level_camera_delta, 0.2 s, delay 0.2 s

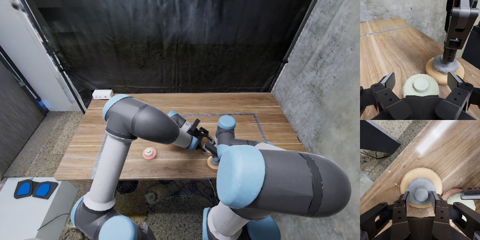R 208 860 508, 0 100 -1, -72 1 69, 37. L 172 871 597, 79 43 -43, -48 0 -88, 85. Camera 930, 0 74 68, 100 0 0

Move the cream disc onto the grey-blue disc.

R499493502501500500501 L500497500500500500501
